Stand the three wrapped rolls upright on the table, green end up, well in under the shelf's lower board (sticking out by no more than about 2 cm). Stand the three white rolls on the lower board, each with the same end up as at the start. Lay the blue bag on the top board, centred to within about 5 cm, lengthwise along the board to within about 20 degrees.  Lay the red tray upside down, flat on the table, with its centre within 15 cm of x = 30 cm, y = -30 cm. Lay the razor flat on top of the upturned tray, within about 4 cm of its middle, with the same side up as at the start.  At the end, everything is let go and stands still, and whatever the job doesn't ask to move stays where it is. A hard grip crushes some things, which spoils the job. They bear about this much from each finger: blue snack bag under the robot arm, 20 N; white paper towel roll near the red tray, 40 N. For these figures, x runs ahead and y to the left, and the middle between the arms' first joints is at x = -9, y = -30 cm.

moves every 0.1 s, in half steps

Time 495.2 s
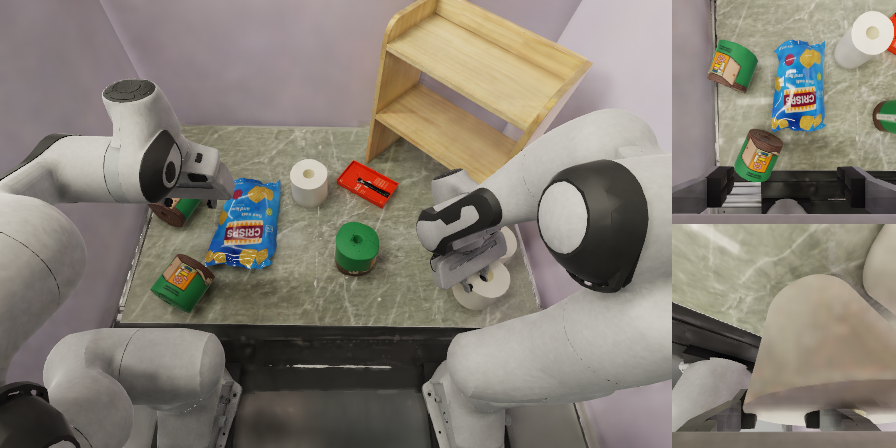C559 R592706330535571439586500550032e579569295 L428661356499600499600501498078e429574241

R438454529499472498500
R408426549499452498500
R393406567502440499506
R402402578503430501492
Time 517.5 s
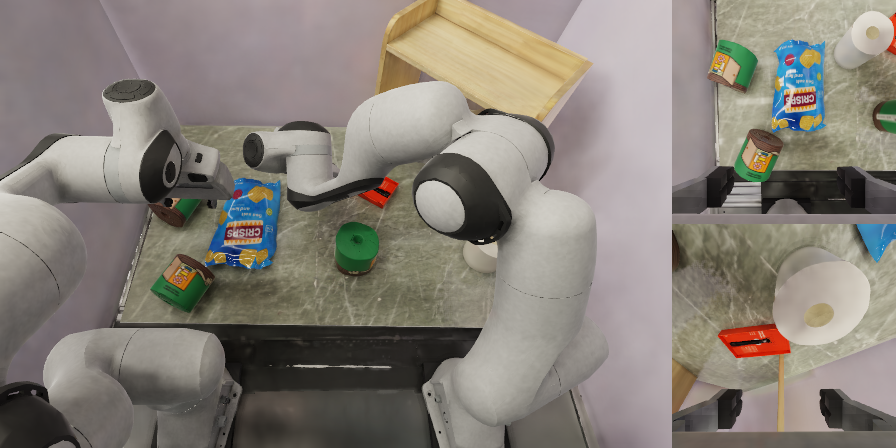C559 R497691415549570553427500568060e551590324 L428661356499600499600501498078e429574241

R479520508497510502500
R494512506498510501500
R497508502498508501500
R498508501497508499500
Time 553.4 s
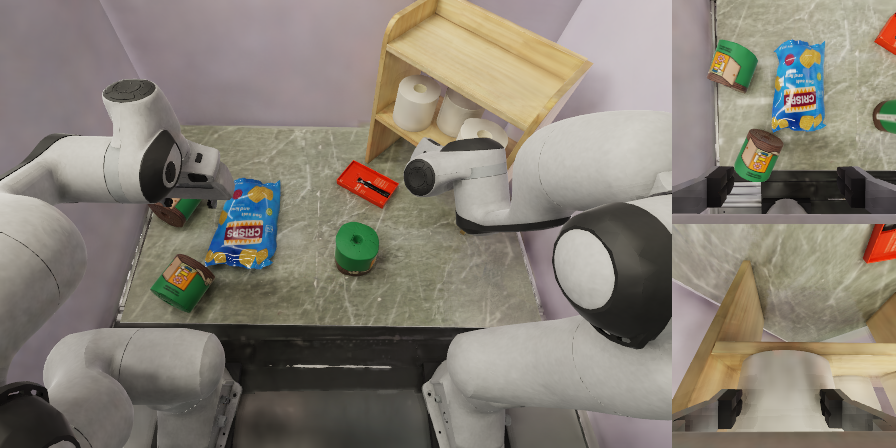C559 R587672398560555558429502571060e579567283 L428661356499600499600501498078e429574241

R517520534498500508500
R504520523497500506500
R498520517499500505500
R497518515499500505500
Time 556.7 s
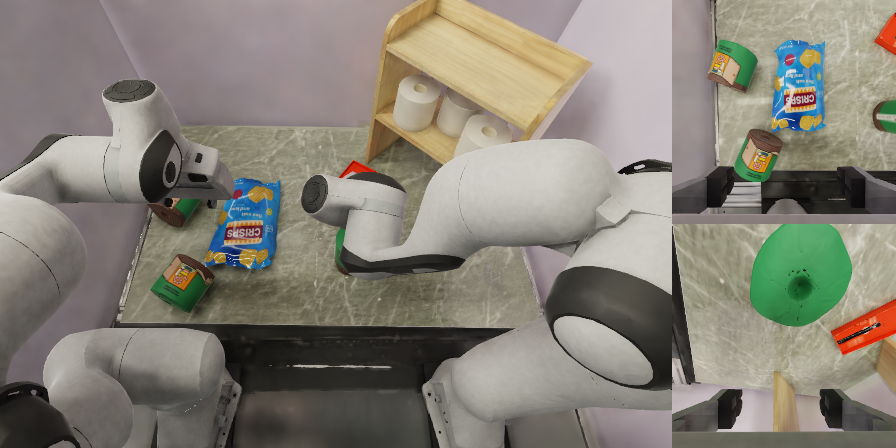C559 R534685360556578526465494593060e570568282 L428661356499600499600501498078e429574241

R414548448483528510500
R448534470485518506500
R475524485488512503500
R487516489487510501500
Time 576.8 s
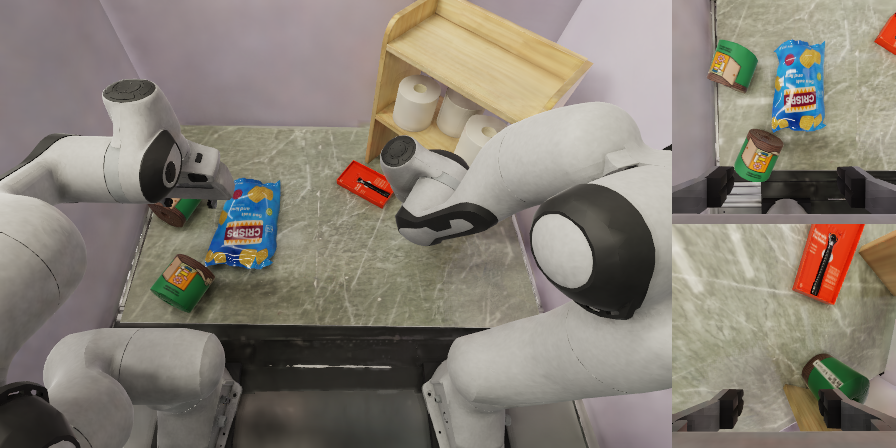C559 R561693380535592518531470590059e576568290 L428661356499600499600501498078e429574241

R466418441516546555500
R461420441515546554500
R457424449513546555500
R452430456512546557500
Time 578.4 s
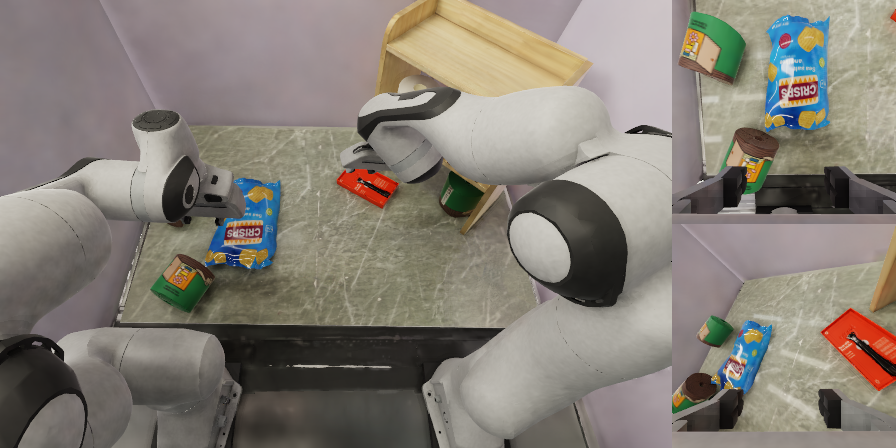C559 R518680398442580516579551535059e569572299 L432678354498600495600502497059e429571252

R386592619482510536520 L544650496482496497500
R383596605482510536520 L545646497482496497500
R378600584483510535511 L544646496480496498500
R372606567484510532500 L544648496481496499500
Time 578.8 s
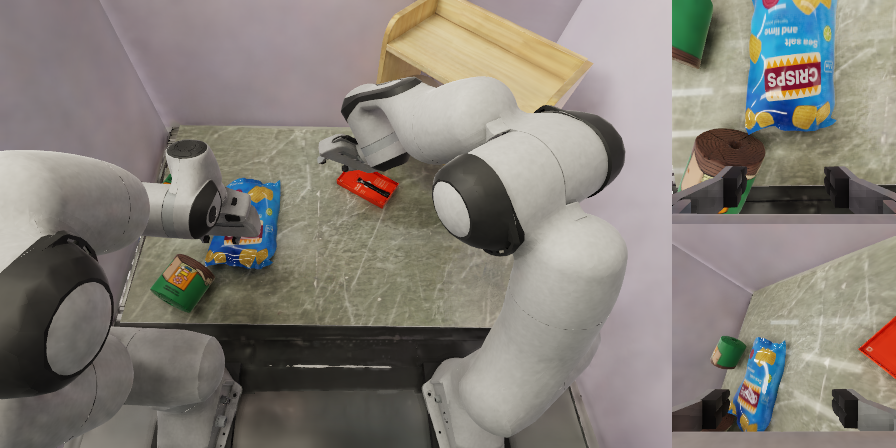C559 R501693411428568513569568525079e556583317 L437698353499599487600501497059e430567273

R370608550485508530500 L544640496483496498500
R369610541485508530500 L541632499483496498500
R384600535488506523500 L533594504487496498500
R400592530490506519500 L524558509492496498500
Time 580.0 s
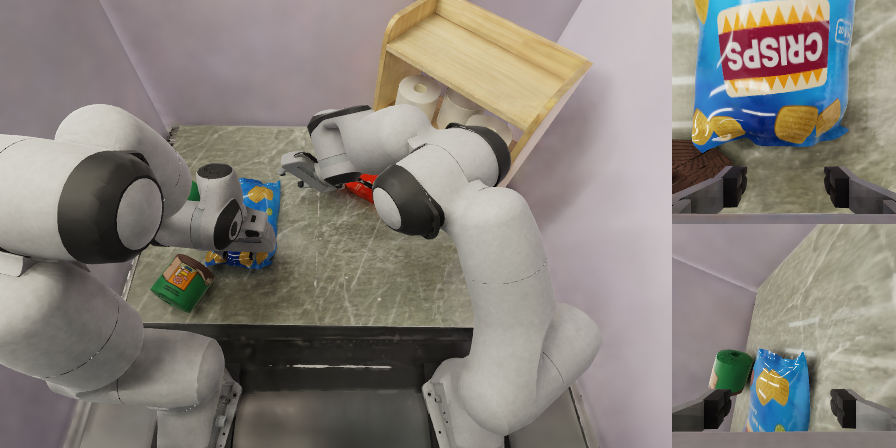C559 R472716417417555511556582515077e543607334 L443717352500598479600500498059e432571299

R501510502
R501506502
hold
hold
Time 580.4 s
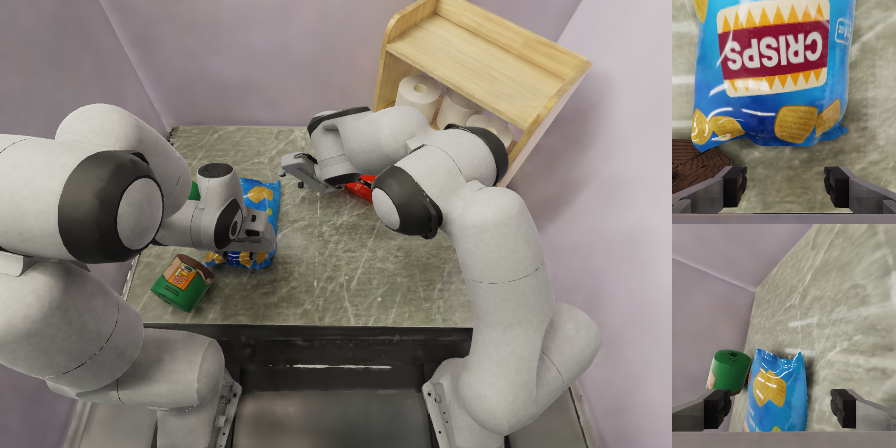C559 R472718417417555511556581515077e543608334 L443717352500598479600500498059e432571299

hold
hold
hold
hold
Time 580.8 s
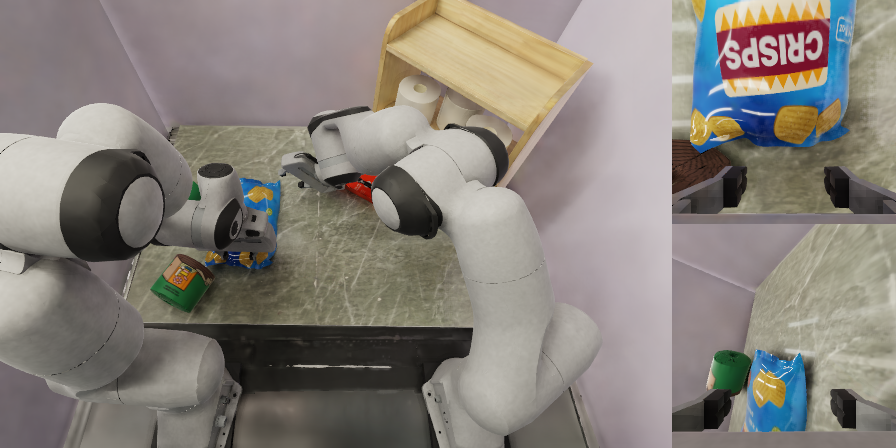C559 R472718418417555512556581515077e543608335 L443718352500598479600500498059e432571301

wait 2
L499528498
L497558499
L497570499
L497574499
L497560502
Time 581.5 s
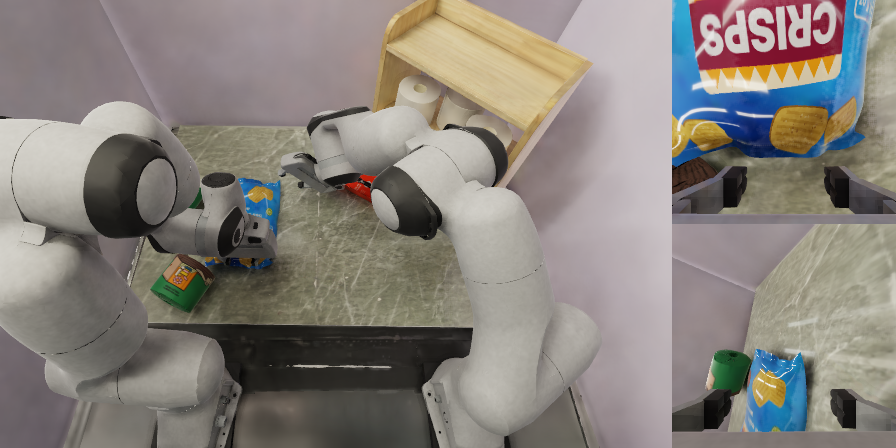C559 R472718418417555511556581515077e542608334 L443725351500598478600499499059e433574308

L497544506
L494530510
L493522508
L493520508
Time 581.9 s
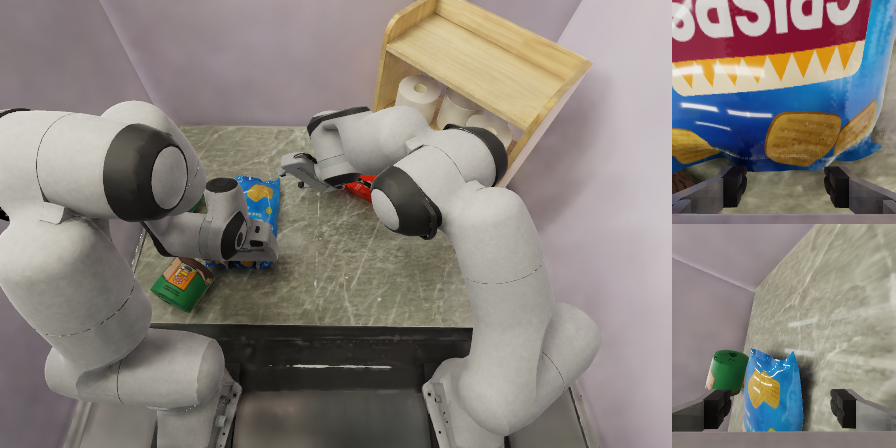C559 R472718418417555512556581515077e542608334 L443730351501597477600499499059e433577314

L494524506
L494520506
L494518506
L494516506
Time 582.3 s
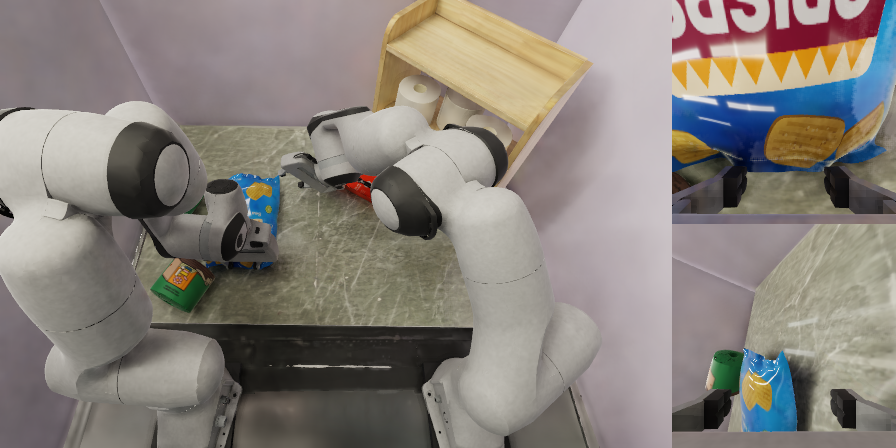C559 R472718418417555512556581515077e542608334 L443731352501597477600499500059e433578315

L494514506
L494512506
L496512505
L498510504
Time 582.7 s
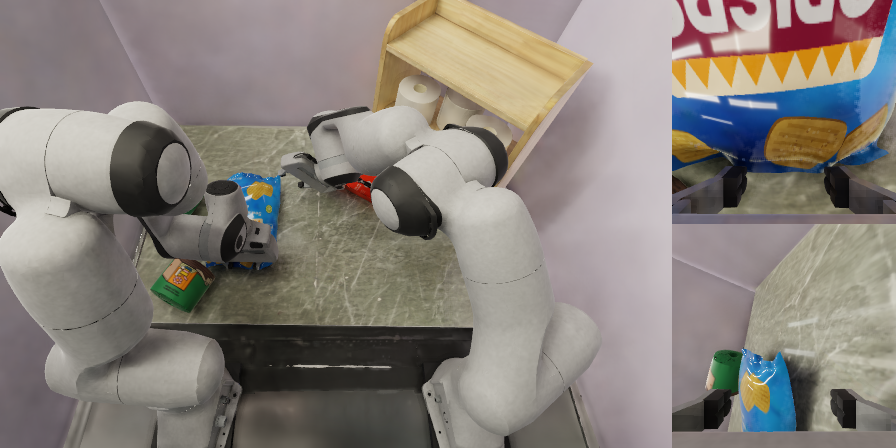C559 R472718418417555512556581515077e542608334 L443732352500598478600499499059e433579316

L498508504
L497506502
L497504502
L498504501
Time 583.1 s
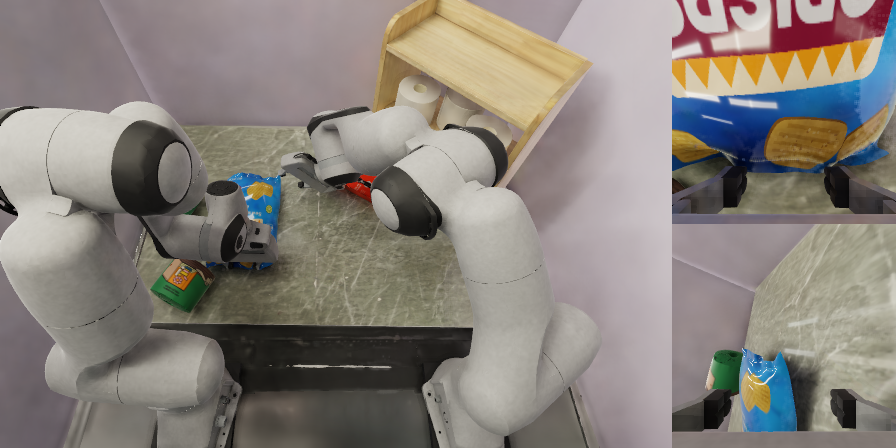C559 R472718418417555512556581515077e542608334 L443732352500598478600499499059e433579317

L498504501
L498504501
hold
hold
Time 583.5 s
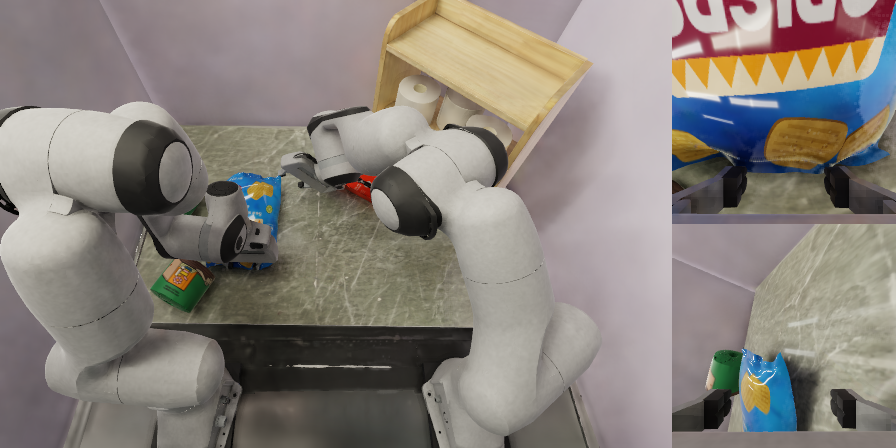C559 R472718418417555512556581515077e542608334 L443732352500598479600500498059e433579317

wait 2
R481508499499504494500
R463518500497506490500
R450522501497506490500
R441526506498502492500
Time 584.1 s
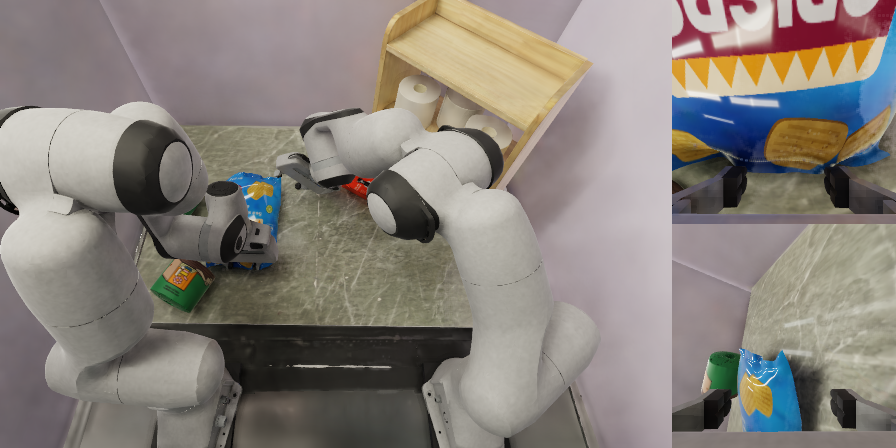C559 R468718416420558513560579512077e540608333 L443732352500598479600500498059e433579317

R442530511
R446534518
R449534520
R451530519
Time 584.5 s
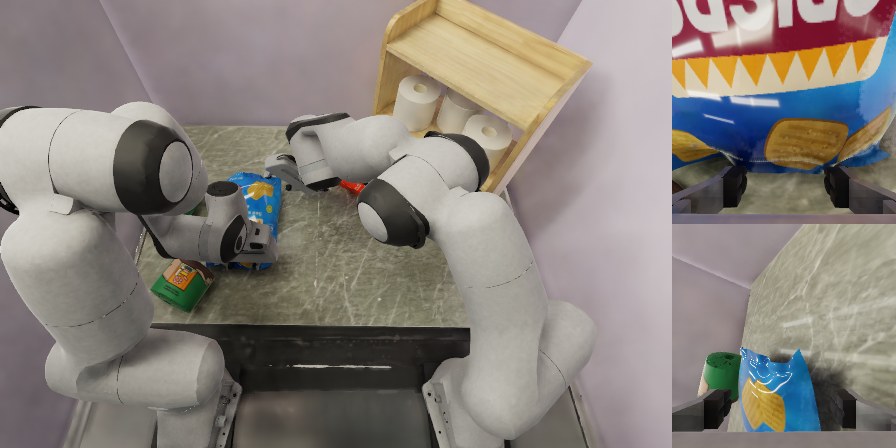C559 R461719416420559513560579511077e537611332 L443732352500598479600500498059e433579317

R450526517
R449524516
R449522516
R449522516
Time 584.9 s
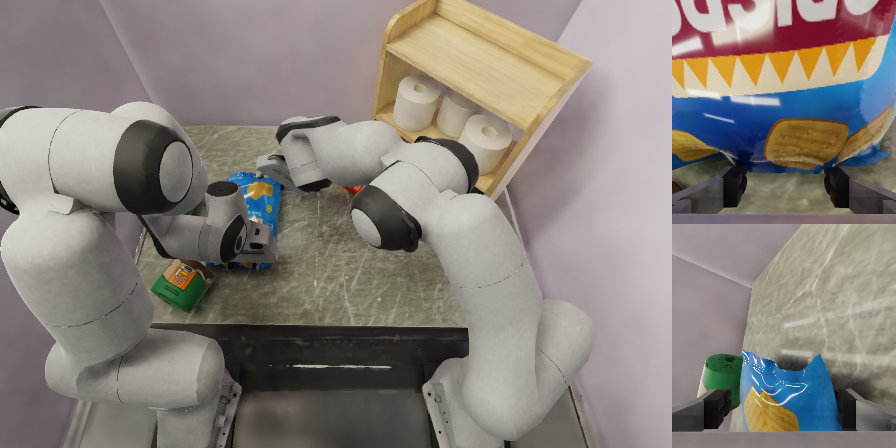C559 R455720417420559513560579510077e534614332 L443733352500598479600500498059e433579317

R461522516
R471522514
R483516514502506499500
R490510515503514501500
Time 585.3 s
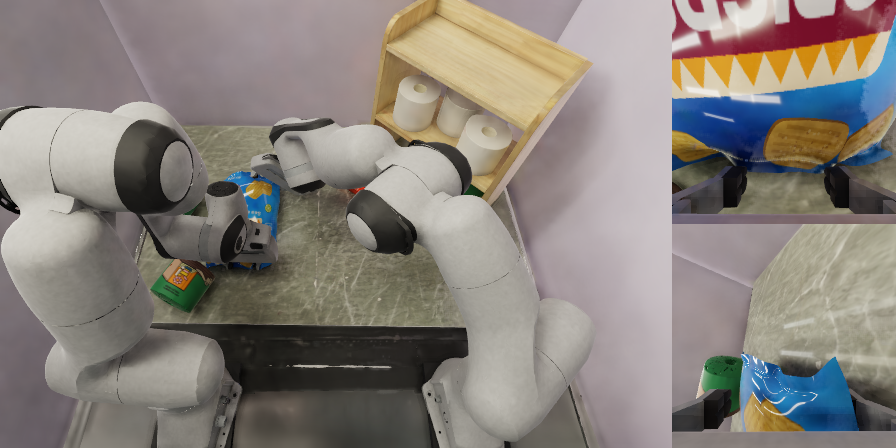C559 R452720417421559515561579510077e533616332 L443733352500598479600500498059e433579317

R492504514504518507500
R494496513505518513500
R496490509511510519500
R501486506513502523500
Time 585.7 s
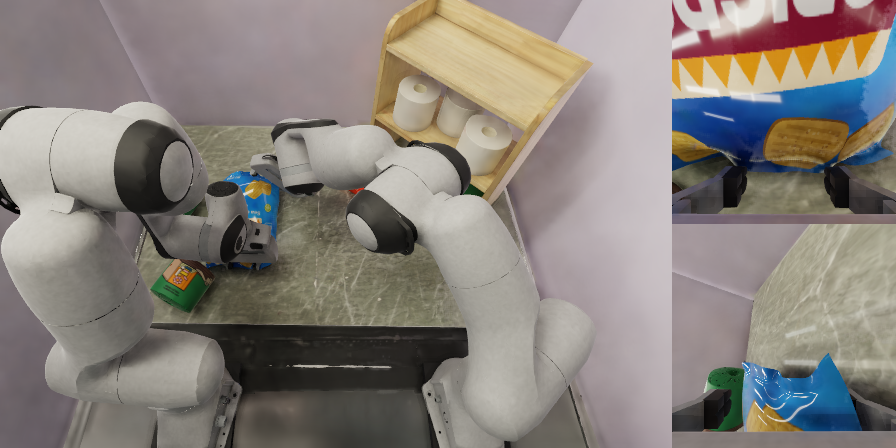C559 R452719418419555523557582505077e533616332 L443733352500598479600500498059e433579317

R504482502515496526500
R505480497516492528500
R509480492519490526500
R510480490521490525500
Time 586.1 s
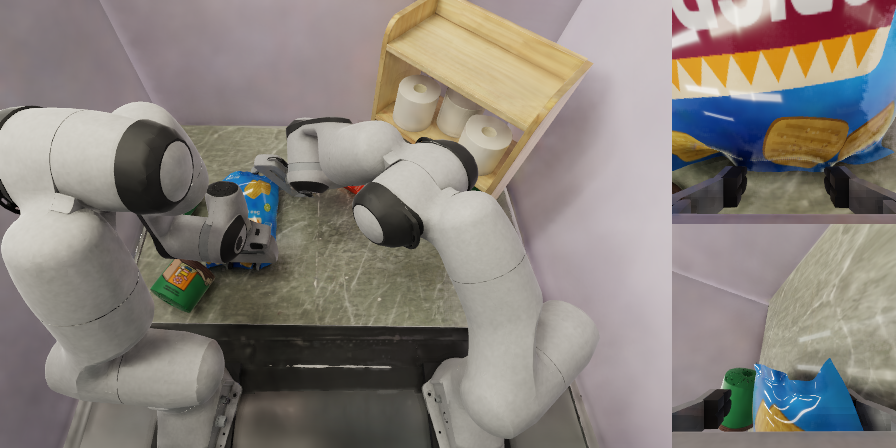C559 R452717418413543525547588512077e536616334 L443733352500598479600500498059e433579318

R509482488523490524500 L500500500
R508482486525490523500 L500502500
R508486486526490522500 L500504500
R508488486527492519500 L500504500
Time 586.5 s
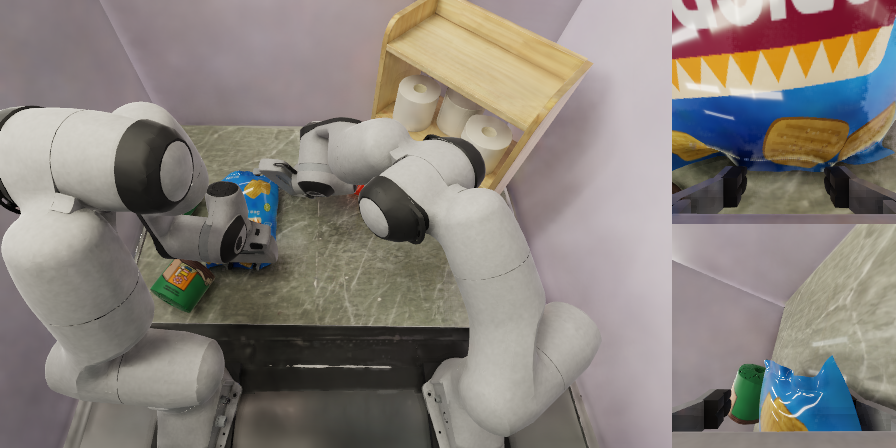C559 R452716417408531525537590524077e538615336 L443733352500598479600500498059e433580318

R508488486527492519500 L500506500
R508488486527492519500 L500506500
R507490489520494514500 L500506500
R505492493515496510500 L500506500
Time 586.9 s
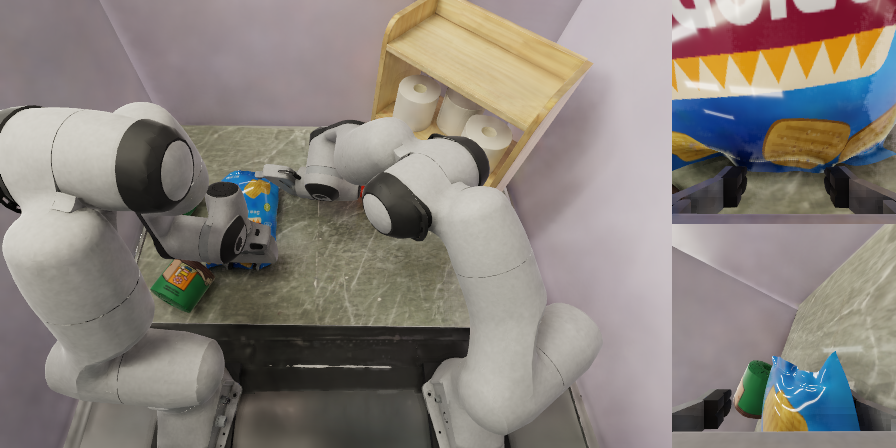C559 R453715416406522524530589534077e540615337 L443733352500598479600500498059e433580318

R504494495508498507500 L500506500
R501494497507500505500 L500506500
R501494497506500506500 L500504500
R503494498505500504500 L500504500
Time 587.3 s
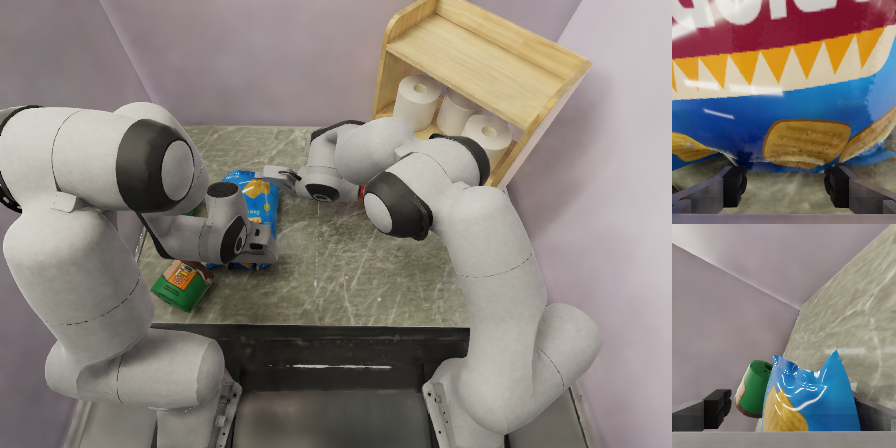C559 R453714415405521524529589536077e540615337 L443733352500598479600500498059e433580318

R503496498 L500504500
R504498500
hold
hold
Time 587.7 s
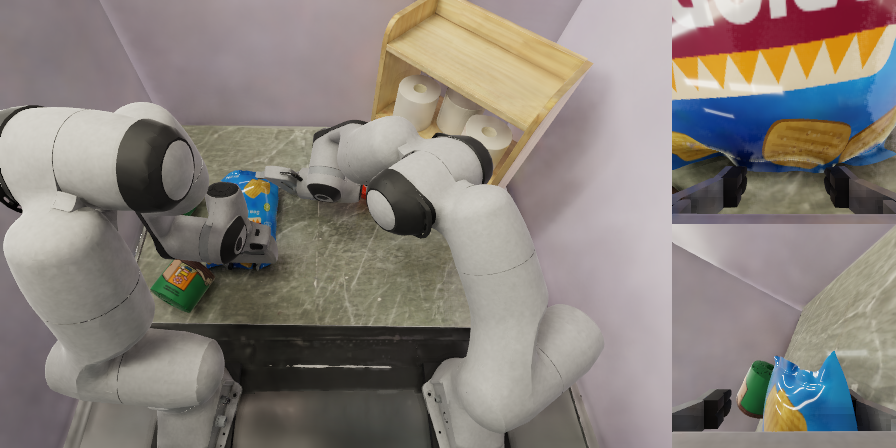C559 R453714415405519525528589537077e541615338 L443733352500598479600500498059e433580318

hold
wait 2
R499500487503494501500 L500506500
R498502473506490503500 L500508500
R498502460508484502500 L500510500
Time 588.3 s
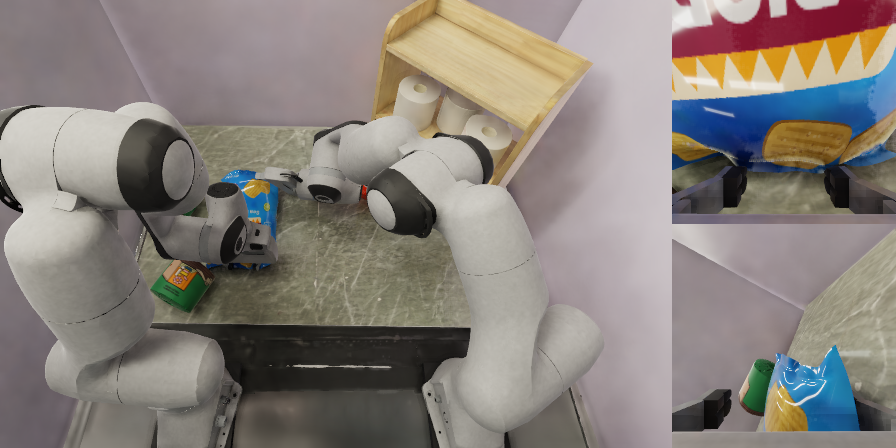C559 R453714414404517523526588539077e541614338 L442734352500598479600500498059e433580319

R499502454508480502500 L502512499
R499502450508478502500 L502510499
R500500449508476502500 L502508499
R502500448510476501500 L502506499
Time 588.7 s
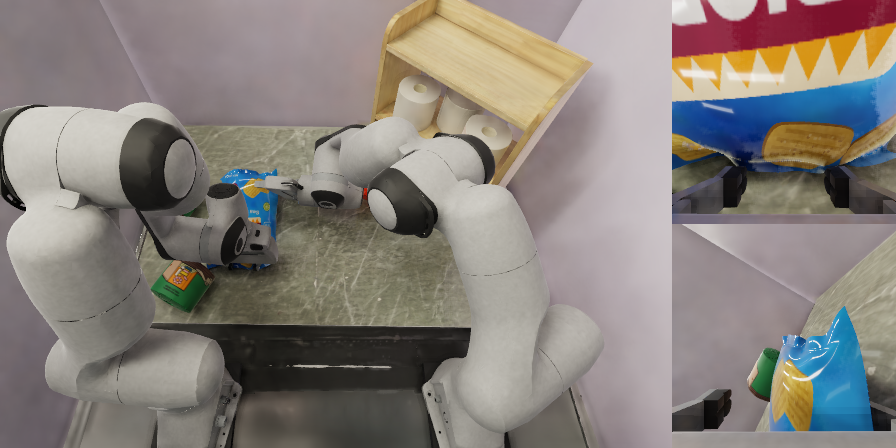C559 R452714408403514518521588544077e542614337 L442734352500598479600500498059e434581319

R502502448509474499500 L502506499
R502502448509474499500 L502504499
R502504443509472499500
R499508450504478500500
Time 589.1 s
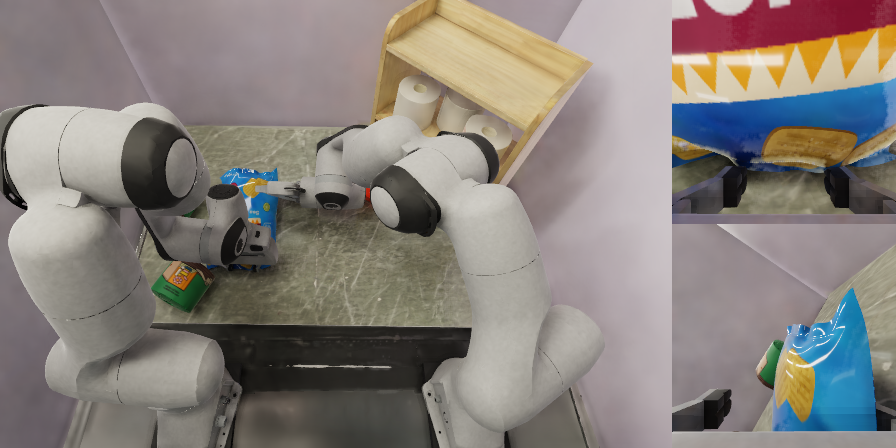C559 R453712404401511510514585551077e543612337 L442735352500598478600500498059e434581320

R497512455501482497500 L502500503
R495516459498484497500 L503500505
R494518462497484495500 L503498505
R494518462497486495500 L503498505
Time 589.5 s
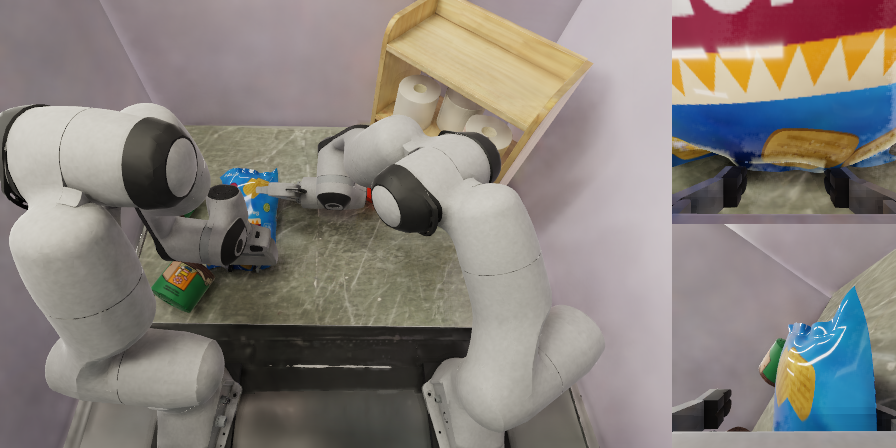C559 R453712403401510509513584552077e543612337 L442735351500598478600500498059e434581320

R495518464497486495500 L503498505
R493518465497488495500 L504498507
R493518465495488496500 L504498507
R494518466495488496500 L504498507
R493518467495488496500 L504498507
R493518467495488496500 L504498507
R493518467495488496500 L504498507
R493518467495490496500 L504498507
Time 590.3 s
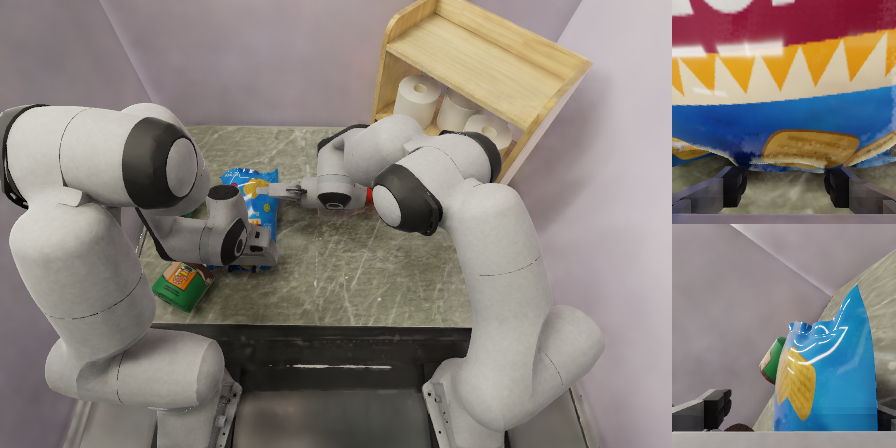C559 R453712402401510508513584553078e543612337 L442735351500598478600500498059e434581320

R493518467495490496500 L504498507
R493518467495490496500 L504498507
R493518467495490496500 L504498507
R493522472504490495500 L504498507
R493526476513490495500 L504498507
R494528482521490497500 L504498507
R495532487526490497500 L504498507
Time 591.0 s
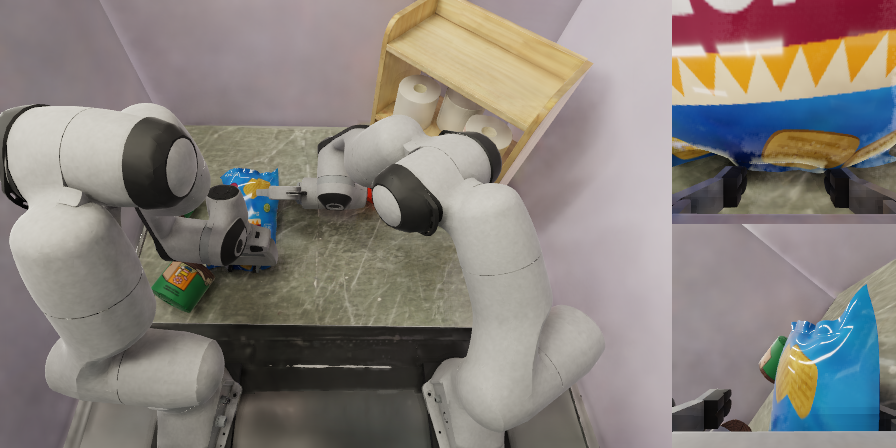C559 R453712402401510507512580559078e543612337 L442735351500598478600500498059e434581320

R494530485520492498500 L504496507
R494530482515492498500 L504496507
R494524482512492500500 L504498507
R495518484510494501500 L504498507
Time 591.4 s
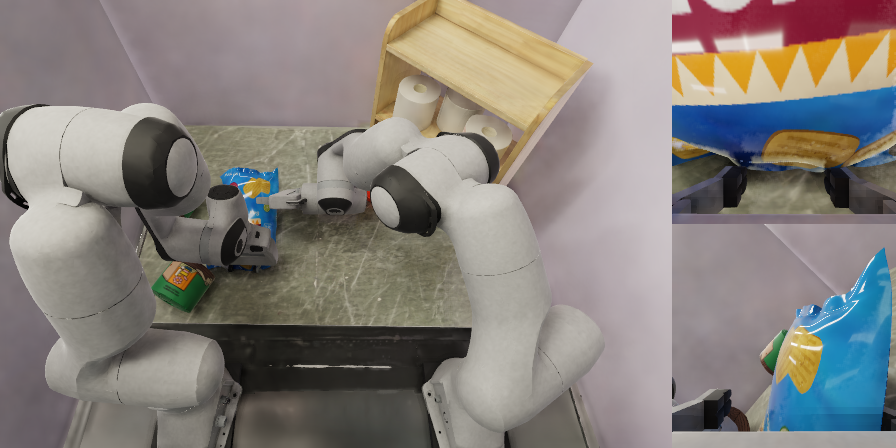C559 R453714398401509506511575565078e543612337 L442735351500598478600500498059e434581320

R496514493505496501500 L504498507
R495512499 L503496505
R496510505 L502498503
R495508507
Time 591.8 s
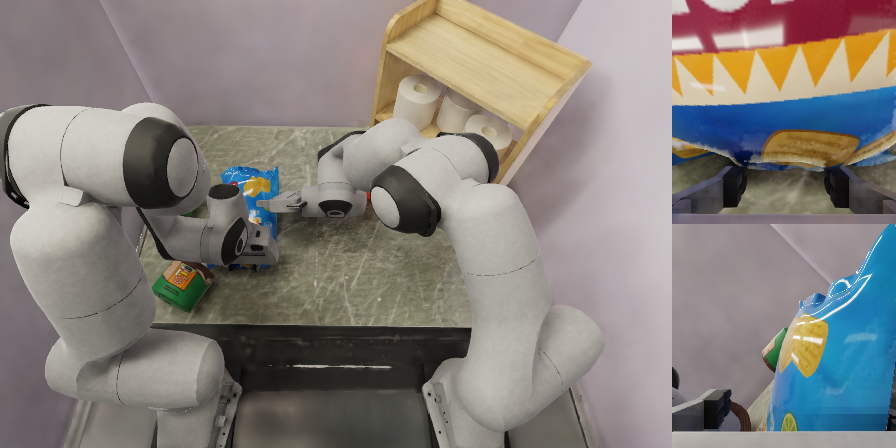C559 R453715396401509505510574566078e543613337 L443735352500598479600500498059e434581320

R496508509
R496508509
R496508509
R496508509
R496506509
R497504506
R499502505
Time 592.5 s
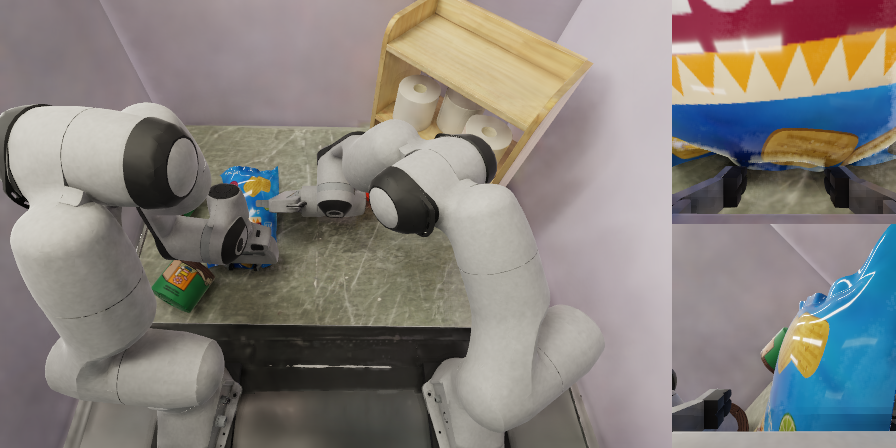C559 R453716397400508505509574567078e542614338 L443735353500598479600500498059e434581320

hold
hold
hold
hold
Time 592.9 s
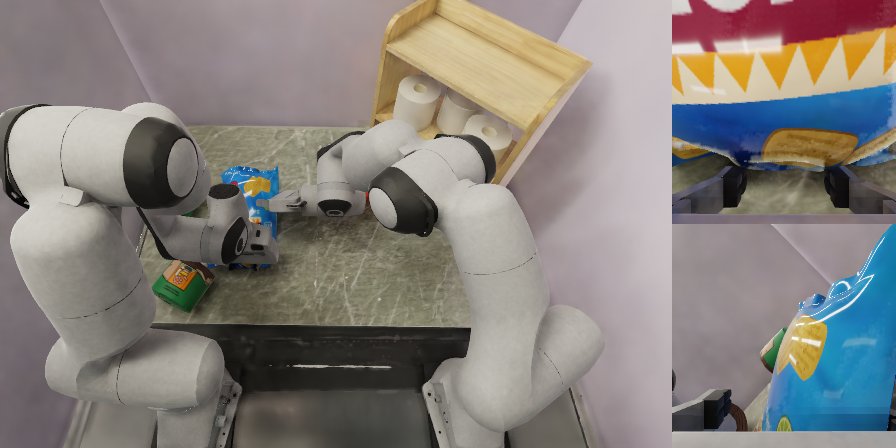C559 R453716397400509504509573567078e542614338 L443735353500598479600500498059e434581320

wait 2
R499498487498494501500
R500496477499488503500
R503494468499482505500
R502494464497480506500
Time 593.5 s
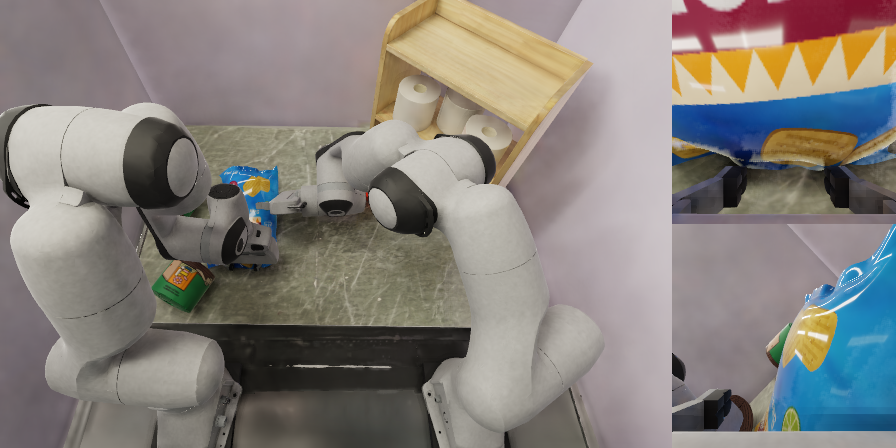C559 R452716395400508498504573569078e542614338 L443735352500598479600500498059e434581320

R503492461492480507500
R500490461490480506500
R499488459484482505500
R499486459482482506500
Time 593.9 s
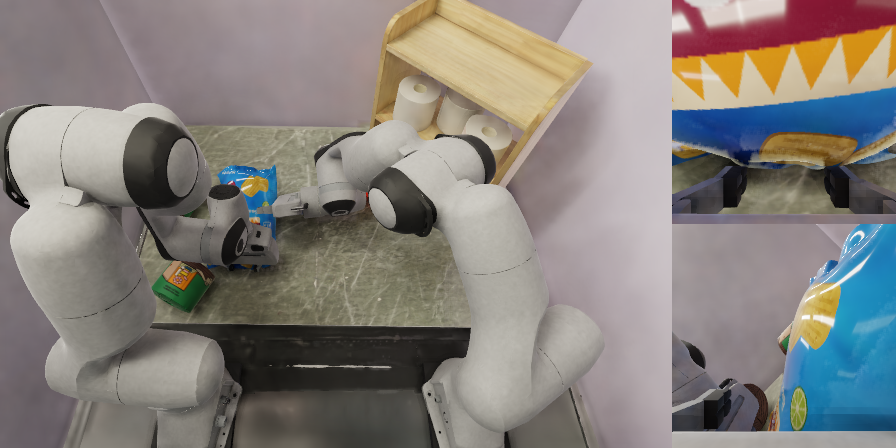C559 R452715390401505487496575566078e542615338 L443735352500598479600500498059e434581320

R500488468486486504500
R499490475490492503500 L499496503
R499492482492496502500 L500496504
R499492487495498503500 L500496504
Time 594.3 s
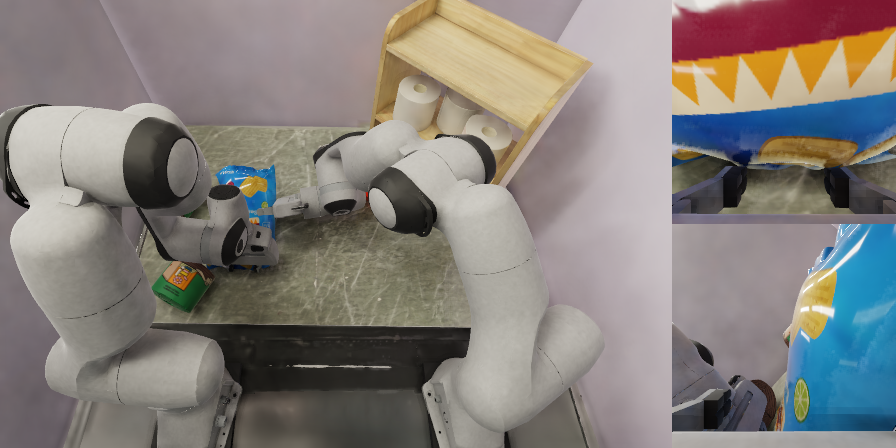C559 R452714388401505483493577563078e542615338 L443735352500598478600500498059e434581320

R499492487495498503500 L500496504
R499492487 L500496504
R499494487 L500496504
R498496489 L500496504
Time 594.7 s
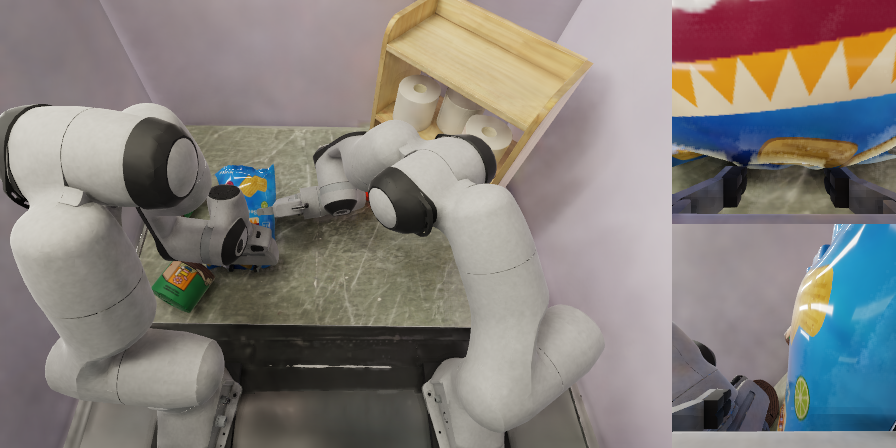C559 R452714387402503482492578562078e542615339 L443735352500598478600500498059e434581320

R499496491 L499496503
R501496495 L499498503
R501498497
hold
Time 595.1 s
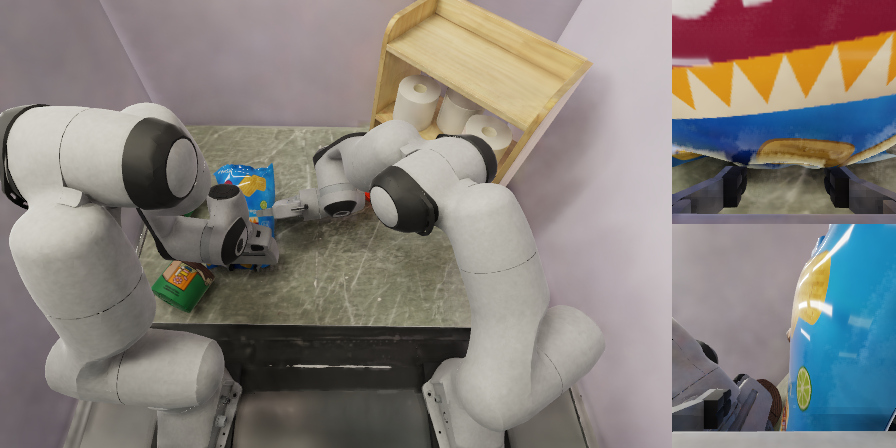C559 R452714386402502482491579561078e543615339 L443735352500598479600500498059e434581320

hold
R502498503
R502498503
R502498503
R502498503
R502498503
R502498503
R502498503
R500496504499500498500
R500496504497500499500
R500494507495500499460
R498494508493498500460
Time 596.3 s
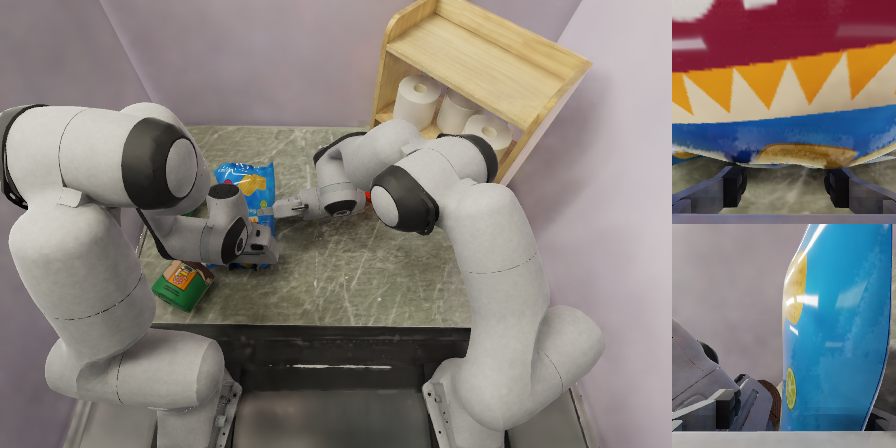C559 R452713387402502482491579561052e543614339 L443735352500598479600500498059e434581320

R498494508490498499462
R494494506488498500484
R494496506491498501500
R494496506494498501500
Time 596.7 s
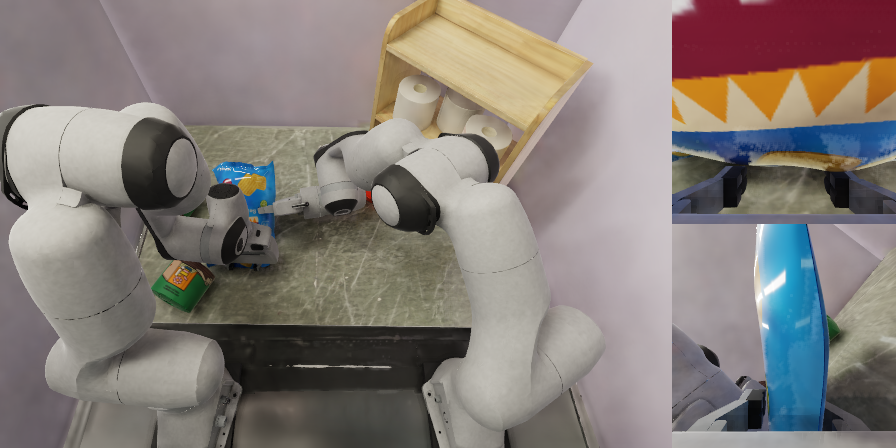C559 R453713387402503482491581558024e543614339 L443735352500598479600500498059e434581320

R494498506
R494498506
R494498506
R494498506
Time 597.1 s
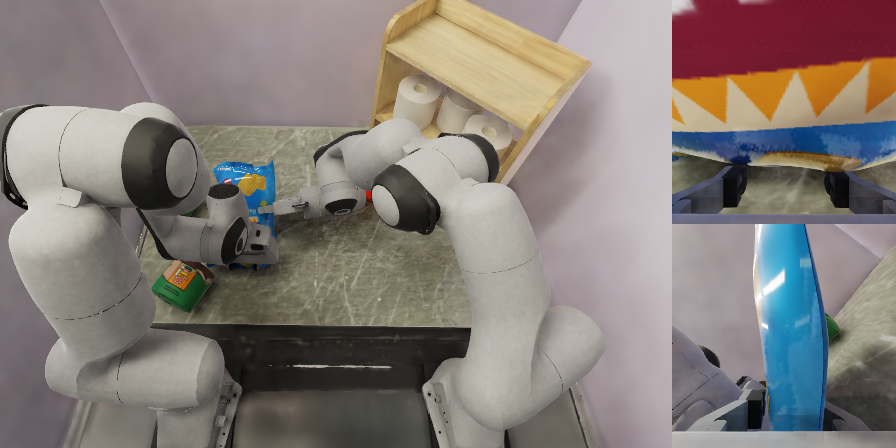C559 R453713387402503482491581557024e543614339 L443735352500598479600500498059e434581320

R494498506
R494500506
R496502505
R498504504
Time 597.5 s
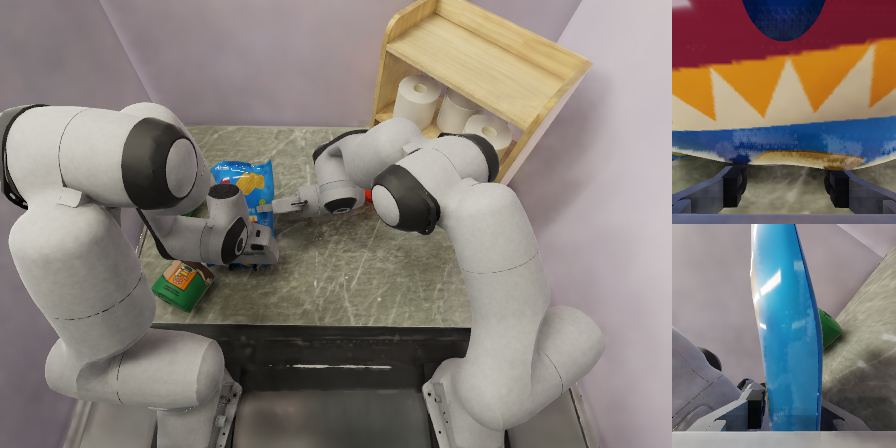C559 R452712387402502481491582557024e543614339 L443735352500598479600500498059e434581320

R499506503
R499508503
R499506503
R499506503
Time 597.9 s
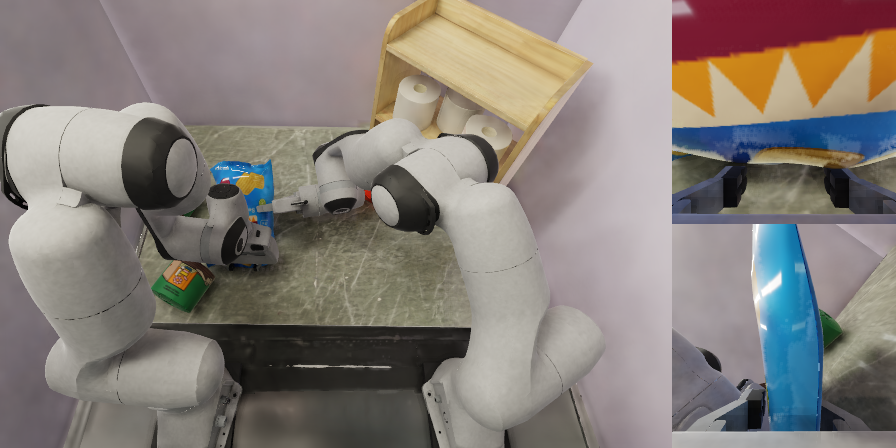C559 R452712388402501481490582557024e543615339 L443735352500598479600500498059e434581320

R501504502
hold
hold
hold
R500498500500500500506
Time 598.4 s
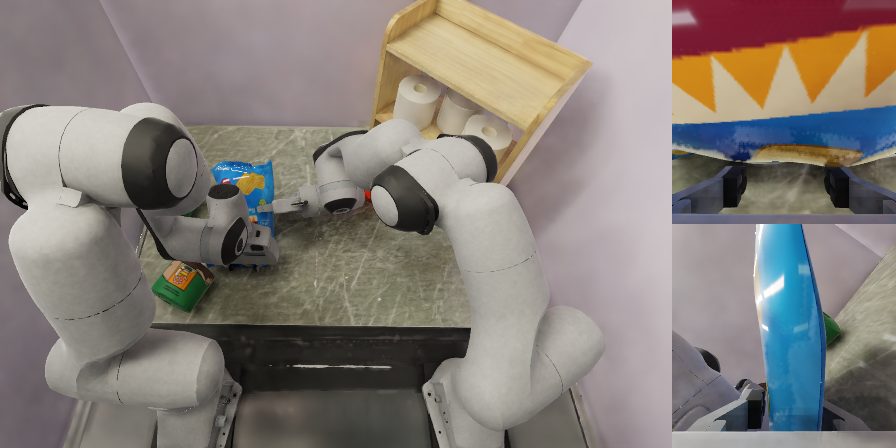C559 R452713388402501481490582557025e543615339 L443735352500598479600500498059e434581320

R500498500500500500506
hold
hold
hold
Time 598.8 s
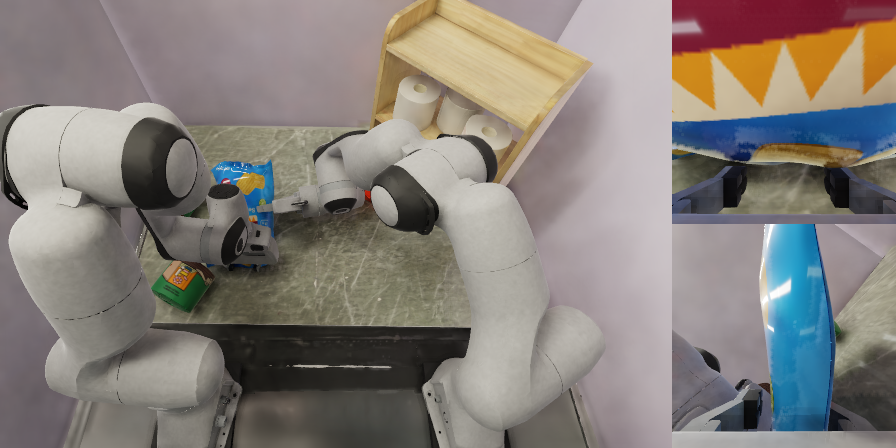C559 R452713388402501481490582557029e543615339 L443735352500598479600500498059e434581320

hold
R499500498500500500494
R499500498500500500494
hold
hold
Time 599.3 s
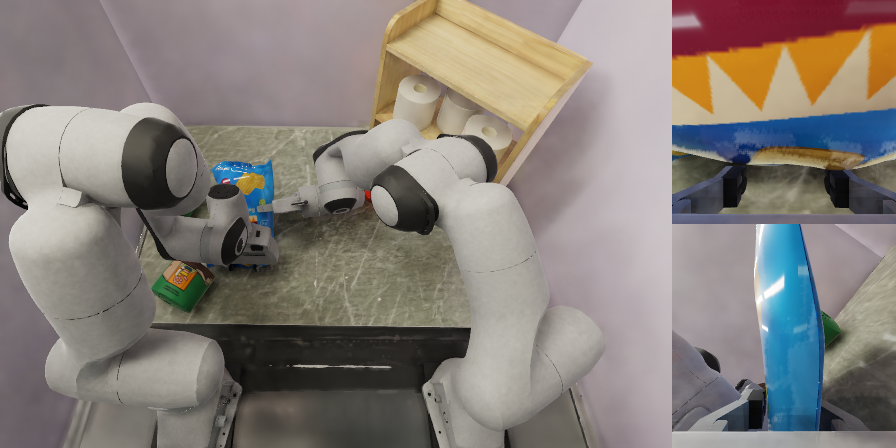C559 R452713388402501481490582557023e543615339 L443735352500598479600500498059e434581320

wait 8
R502500499500500500506
R502500499500500500506
hold
hold
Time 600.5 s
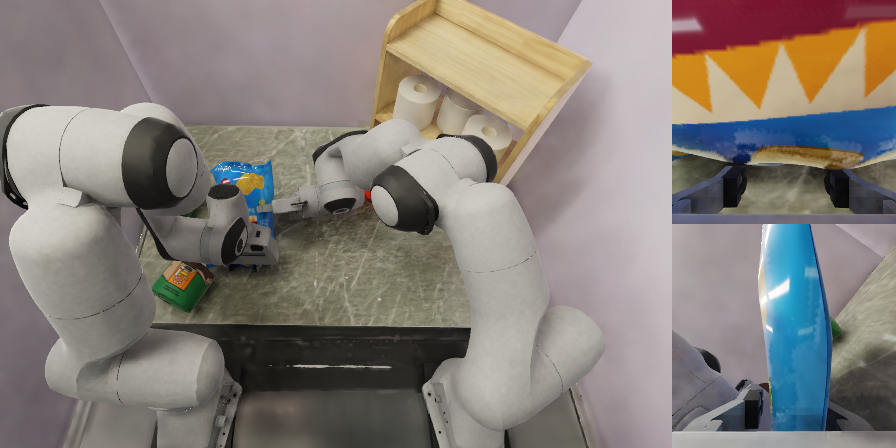C559 R452712388402501481490582556028e543615339 L443735352500598479600500498059e434581320

hold
hold
R502500499500500500494
R502500499500500500494
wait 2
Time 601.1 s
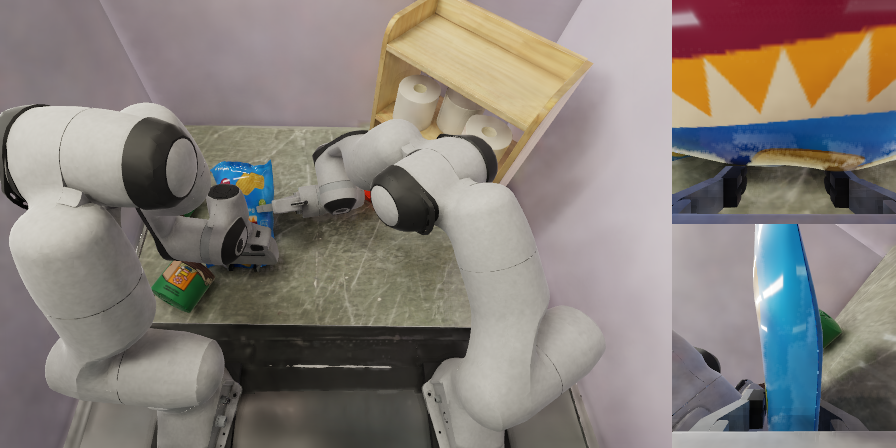C559 R452712388402501481490582556022e543615339 L443735352500598479600500498059e434581320

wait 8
R500500500500500500505
R500500500500500500505
hold
hold
